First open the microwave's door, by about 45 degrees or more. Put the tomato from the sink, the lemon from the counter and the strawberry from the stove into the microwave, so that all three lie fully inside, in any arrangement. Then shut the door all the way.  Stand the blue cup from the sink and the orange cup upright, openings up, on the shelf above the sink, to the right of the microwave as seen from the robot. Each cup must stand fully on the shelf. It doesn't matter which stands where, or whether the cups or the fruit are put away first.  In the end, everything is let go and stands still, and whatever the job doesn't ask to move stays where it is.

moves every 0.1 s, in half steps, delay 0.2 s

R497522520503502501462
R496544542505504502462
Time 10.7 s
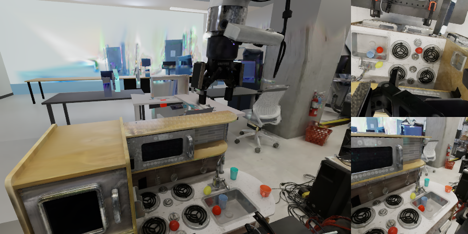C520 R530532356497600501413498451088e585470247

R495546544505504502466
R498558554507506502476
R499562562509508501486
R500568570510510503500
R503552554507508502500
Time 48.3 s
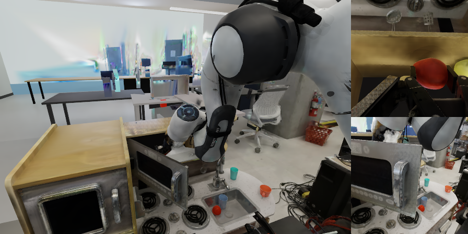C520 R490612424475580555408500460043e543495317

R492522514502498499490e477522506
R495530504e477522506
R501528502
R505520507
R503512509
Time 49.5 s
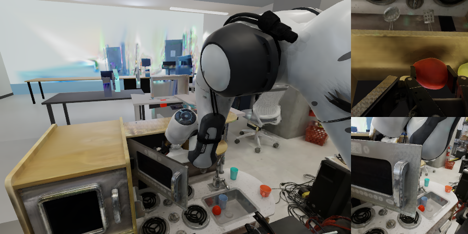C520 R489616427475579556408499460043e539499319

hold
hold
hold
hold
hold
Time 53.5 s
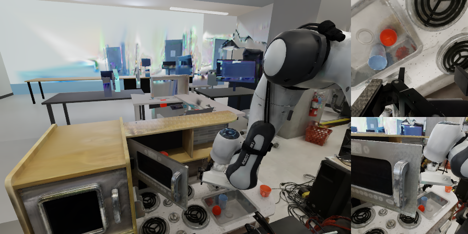C520 R545652413491596528403485519070e576505335

R533558514490520495500
R535564515489518493500
R539568513489518493500
R546574515486520492500
R535558515490516495500
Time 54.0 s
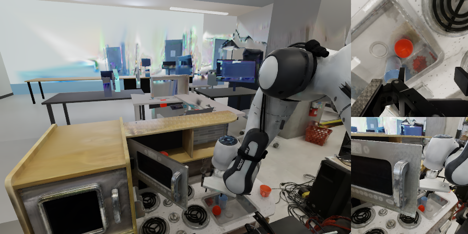C520 R551664413497598521406491531070e577512339

R528556518492512496500
R519550517495510498500
R516546515495508498500
R514542516495508498500
R512530515497508497500
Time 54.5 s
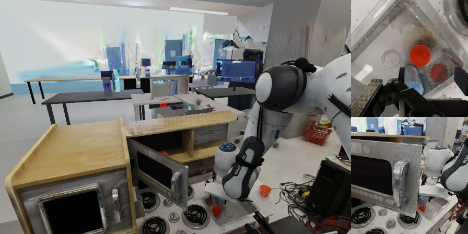C520 R556675413501599516407494538070e578520343

R510524516497506497500
R507518514
R507518514
R507518514
R507518512
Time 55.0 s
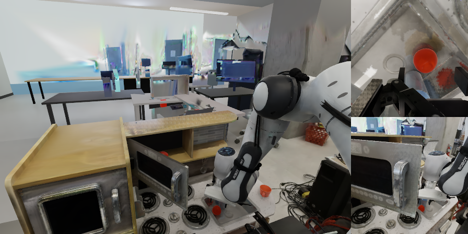C520 R557680414502599515408495539070e578525345

R509518512
R509514512
R507508512
R506502511
R504498511
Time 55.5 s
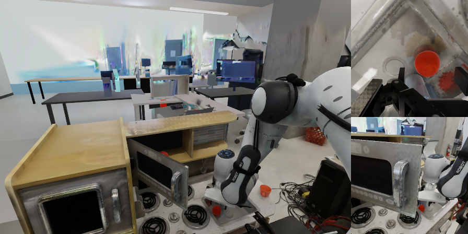C520 R558683414502599515408496539070e578528345

R506496511
R505496509
R505498507
R501498504
hold
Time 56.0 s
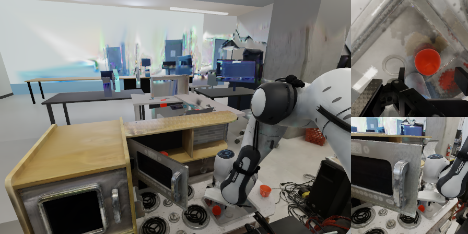C520 R558683415503599515408496540070e578528346

hold
hold
hold
hold
hold
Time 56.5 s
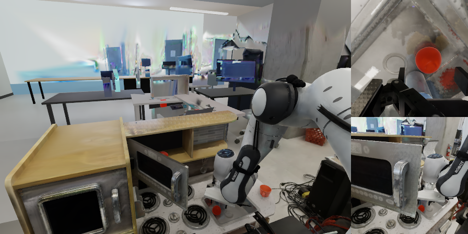C520 R558683416503599515408496540070e579529346

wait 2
R501520502501502502500
R501538504
R501552508
R500558511501502504500
R498554513
R497548516
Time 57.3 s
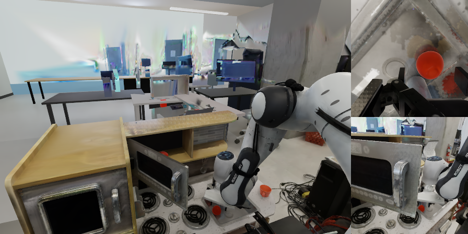C520 R558689415502599513409496541070e579533347

R495538517
R495532515
R496520512
R500500500500500500500
hold
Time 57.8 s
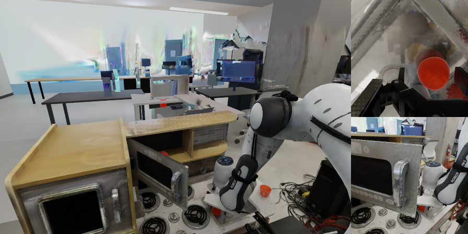C520 R559693416502599514409496542070e580538347

hold
hold
R499502498502500506488
R499504498504498511488
R503510497504498511491
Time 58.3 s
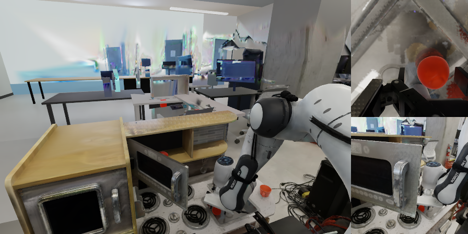C520 R558693417501599514409495542067e580539348

R511518494503496509500
R503514497505494507500
R496508499505494507500
R492502503504494505500
R493498505503494503500
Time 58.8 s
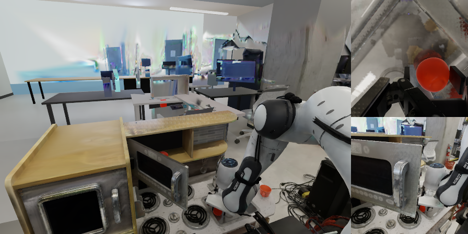C520 R559695416497599515411491544058e583540348

R496496506505494502460
R496496506505494502460
R499498504503494501460
R503500501502496499460
R504500501502498499460
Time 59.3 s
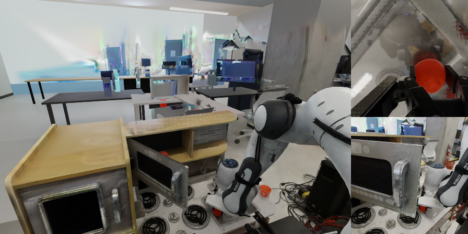C520 R558695416495599516410489542042e583540348

R503500501500498500460
R503480497500498500460
R500462494
R495424481497498497490
R491388465492496496490
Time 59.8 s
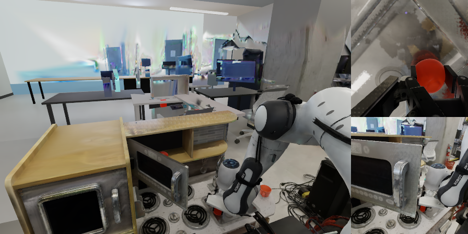C520 R558694417495598517409488540042e583538347

R485354446490494495490
R482334428485492493490
R492368431486494492490
R483366430490490491490
R473366431495488491490
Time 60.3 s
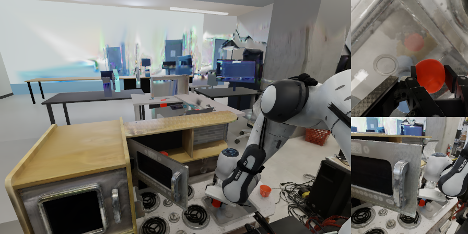C520 R554676415495599516408489537042e584524344

R455356440502484493490
R444346450508484493490e456362420
R438342463514482491490e445368414
R430342472520482491490
R423346481523480494490
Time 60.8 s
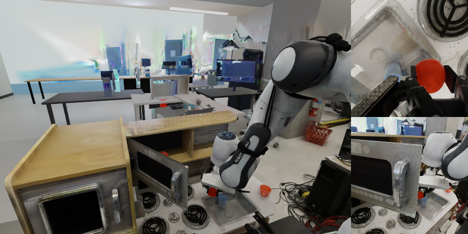C520 R543651411494598520404489525042e580504334

R421352486526482495490
R421358495528484496490
R421362499529486498490
R416368509529486498490
R410374516530484500490
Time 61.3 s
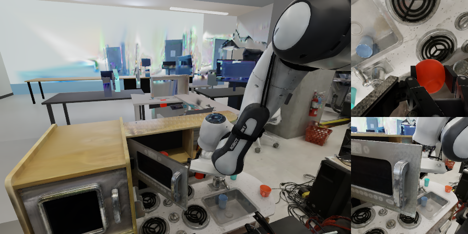C520 R525626413490593536401487507042e571490322

R419398528528486496490
R428420541530490495490
R449446540524496496490
R457466550525498493490
R460480559526500490490
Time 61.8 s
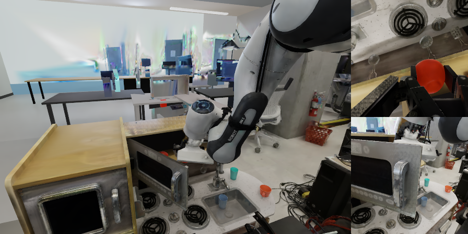C520 R512611417488586550401490494042e564486316

R470490551521502492490e444520505
R469502556520504491490e443528514
R471510555518504491490
R475508548517504494490
R480512545514504497490
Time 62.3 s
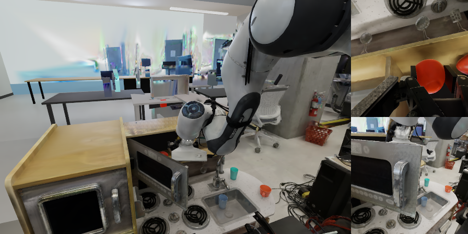C520 R507610425492580560401497489042e556488317

R485512542512506498490
R488510538510506498490
R487508535508506499490
R486502526506506500490
R487502524506506500490
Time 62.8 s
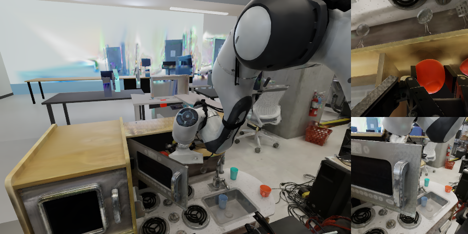C520 R506614429493577563401500489042e553492320

R489504523507506502490
R489506523507506502490
R489506523507506502490
R490502519504506501490
R489496517504506501490
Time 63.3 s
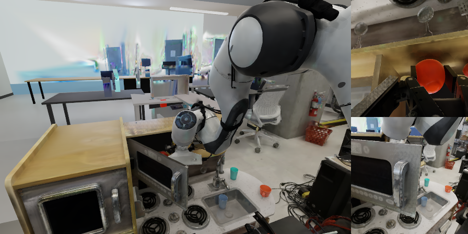C520 R505616431493577564401500489042e552494322

R491494512504506501490
R491494510504506501490
R493494509504506501490
R493494509504506501490
R493496509503506501490
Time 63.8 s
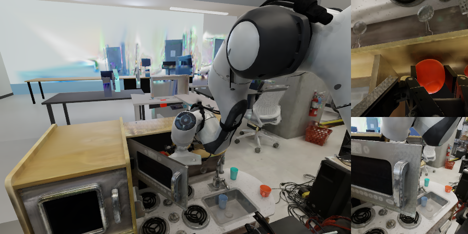C520 R505616432494576564401501489042e551495322

R494496507
R497498503
hold
hold
hold
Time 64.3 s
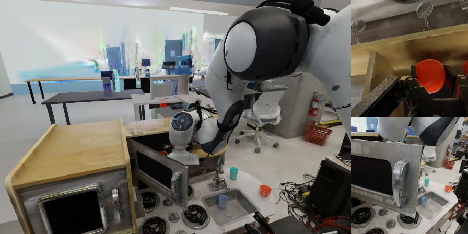C520 R504615433495575566400500492042e550496322

hold
hold
hold
R499500498500498500518
R499500498500498500518
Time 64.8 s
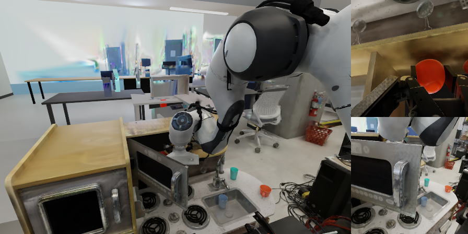C520 R504615433495575565400500492042e550496322

R499500498500498500518
R499498498500498500511
R502482482499494498500
R506464464499490496500
R509452448497482491500
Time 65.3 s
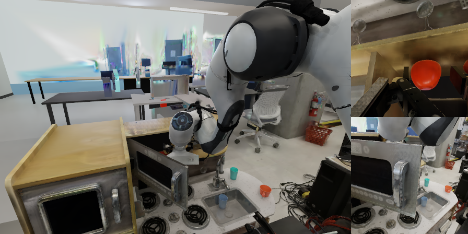C520 R504615433495575565400500492060e551494321

R514440433495474485500
R521438424492466479500
R525438418489460476500
R529442417488456473460
R529446417487452471460
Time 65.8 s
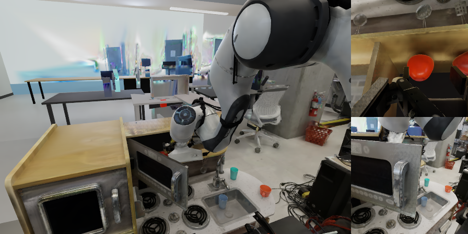C520 R504608426491578562404510474058e554488316

R526438408487452471460
R520430397487450471460
R509408380488456474464
R505390368488462474474
R499378358492474479484
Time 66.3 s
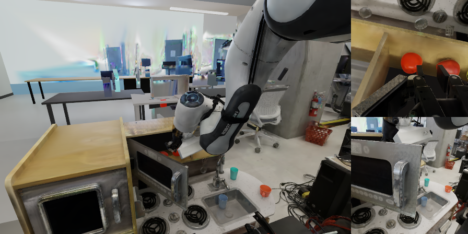C520 R504599415487583554416520450016e561480306

R507408387494484483495
R507410387497490486500
R502416382494492489500
R489414370490492491500
R479428367486490492500
